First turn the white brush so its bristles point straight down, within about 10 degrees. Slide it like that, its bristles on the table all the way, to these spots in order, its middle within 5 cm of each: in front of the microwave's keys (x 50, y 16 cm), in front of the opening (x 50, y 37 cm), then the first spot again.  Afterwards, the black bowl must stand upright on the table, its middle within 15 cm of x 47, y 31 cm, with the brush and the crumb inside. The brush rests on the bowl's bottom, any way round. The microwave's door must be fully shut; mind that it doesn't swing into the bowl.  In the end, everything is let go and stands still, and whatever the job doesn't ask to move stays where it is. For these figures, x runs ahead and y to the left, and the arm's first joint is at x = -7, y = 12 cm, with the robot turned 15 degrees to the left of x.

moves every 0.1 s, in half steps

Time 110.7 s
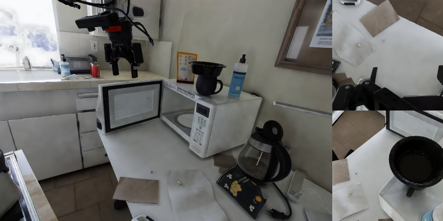C523 R470532388511599501418508556087e378447304

R507518487500510500460
R514538475498520500460
R532580446496544498460
R546614420496562496460
R557642402494576496464
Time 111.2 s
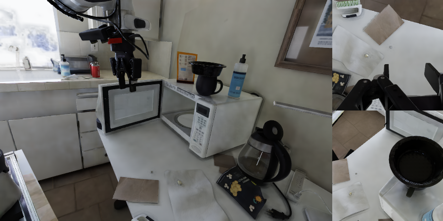C523 R474543381510599497432509572052e379446307

R560654393492582497473
R562658391492586497483
R562658393492588497492
R563658395492588497500
R563660395492588499500
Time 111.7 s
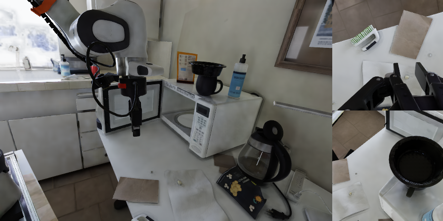C523 R485571359507599488479514597029e392443320

R565662397492588499500
R567664399492590499500
R568654411492588499500
R569644423492586499500
R564624441492572499500
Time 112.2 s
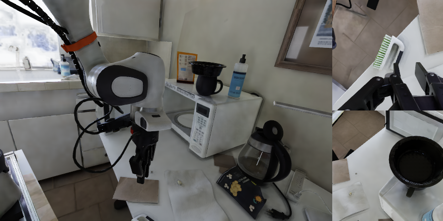C523 R493599341499598482533517593029e420447330

R559606454492558499500
R558600466494548498500
R556600472494546496500
R549584482496538496500
R539570491496532498500
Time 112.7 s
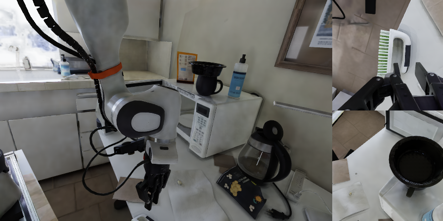C523 R501616335494598480558520579029e439457336

R530544498498522498500
R522524500498514498500
R516508501500508498500
R510500501
R508498501
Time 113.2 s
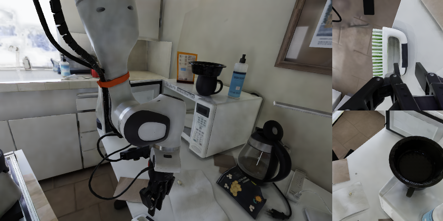C523 R503620335493598479563521575029e444461337

R506498502
R504500500
hold
hold
hold
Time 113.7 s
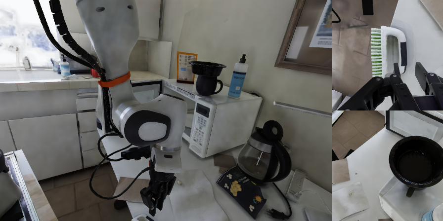C523 R504620335493598480564520574029e445461338

hold
hold
R500520498
R500538494500498500500
R499550492
R499554490
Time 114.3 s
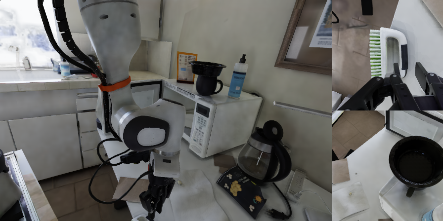C523 R503624334493598480564520574029e447463339

R499550490
R501546490
R501540492
R501536492
R502524496
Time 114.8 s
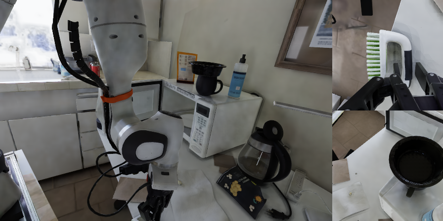C523 R503632333493598480564520574029e452469340

R504514498
R504506500
hold
hold
hold
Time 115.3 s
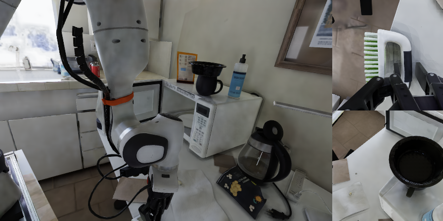C523 R503634333493598480564520574029e453470341

hold
hold
R498500498498498500470
R498500498498498500470
R498500498500498500472
R498500498500498500482
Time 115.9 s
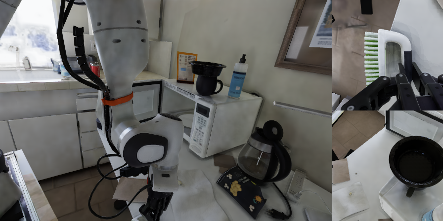C523 R503634333493598479563520575015e453470341

R498500498500500500485
R498500498500500500485
R498500498500500500485
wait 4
R498478502
R498458502500498502490
R499444512504492506490
R498434522509486511490
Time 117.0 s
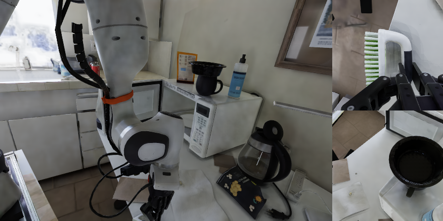C523 R504631333494598479562520576015e452469340

R496428554522468524490
R498426580535456536490
R503424602543444543490
R512424611547440547490
R514432613547440547490
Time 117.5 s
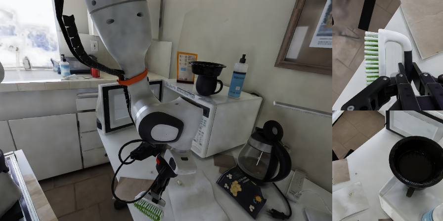C523 R504621348476597494534515593015e450465332

R514442613547442545490
R516458609553450534490
R516474607560460526490
R516484613574464519490
R517484617583466516490
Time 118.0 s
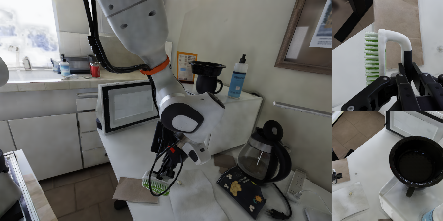C523 R505615367460590513505488599015e455469327

R519482625591466513490
R524478631595466513490
R526476634597466511490
R530474638597466511490
R531478628591472509490
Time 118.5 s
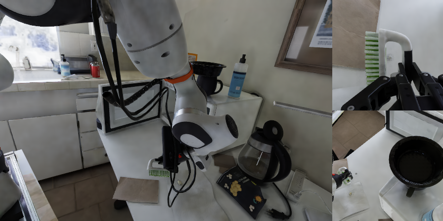C523 R505615388446572545488441580015e464483317

R535480618585478508490
R537488618589488506490
R537492622595494505490
R538496614593500505490
R539498601588502504490
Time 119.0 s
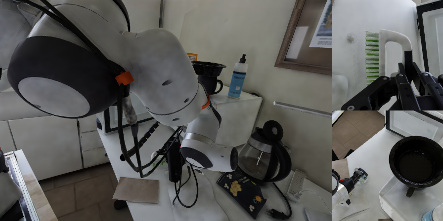C523 R506618408438543566484411544015e473506313

R541500573568506503490
R542498551550506500490
R542494529534506500490
R543498517522506496490
R539498509516506495490
